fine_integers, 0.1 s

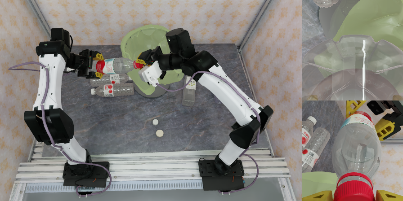R 323 58 357, 29 83 -48, 36 37 86, 30. L 373 220 278, 32 -64 -70, 89 -5 45, 53. Camera -151 37 947, 48 -3 -88, -2 -100 2
32342,5790,35748,7210,25557,15684,3010,37287,21982,27840,18336,14723,-2147,5253

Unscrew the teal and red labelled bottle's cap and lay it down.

31649,4284,36812,4537,25307,15107,0,37208,21599,28019,18441,14391,-2305,1261
